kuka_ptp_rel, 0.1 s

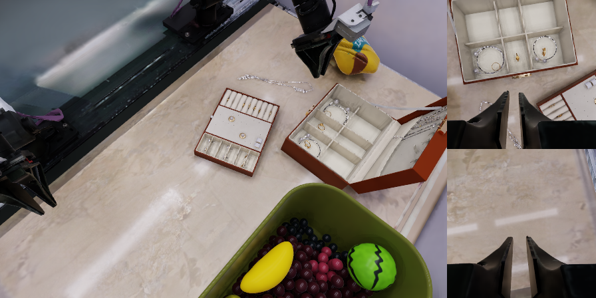R joints -10 33 34 -35 -1 0, 224 -340 167, 81 -13 -57, -17 -99 -1, 16. L joints -10 87 65 -18 0 1, 414 231 163, 74 -13 -66, -18 -98 -1, 12. Camera 529 -248 645, -28 35 -89, 76 65 2

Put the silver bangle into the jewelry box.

END
